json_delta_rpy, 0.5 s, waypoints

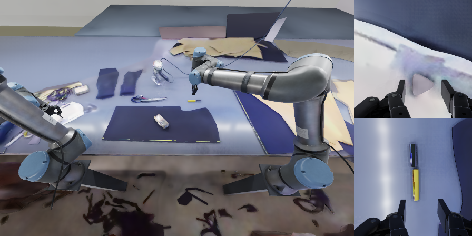R 598 -133 118, 0 0 -100, -100 -4 0, 42. L 367 884 27, 0 0 -100, -90 43 0, 48. Camera -112 -14 770, 57 1 -82, 2 -100 1

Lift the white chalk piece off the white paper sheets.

{"right": {"position": {"x": -0.1, "y": 0.1, "z": -0.1}}, "left": {"position": {"x": -0.4, "y": -0.5, "z": -6.4}, "grip": 0.09}}
